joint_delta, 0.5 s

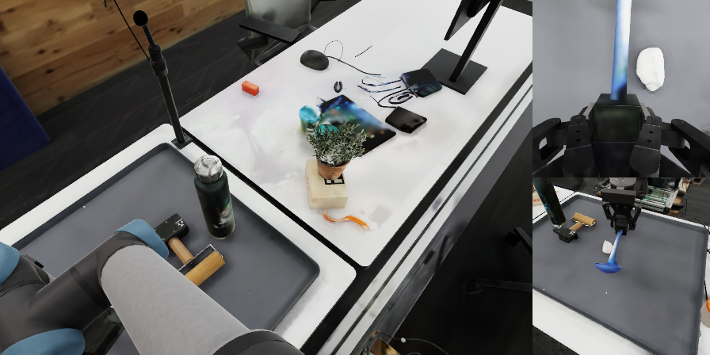R joints -181 -75 111 -126 -90 -16, 527 127 106, -1 0 -100, 27 -96 0, 43. Camera 153 2 812, 39 -44 -81, -74 -67 0

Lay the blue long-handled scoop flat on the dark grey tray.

R663513535447499696460
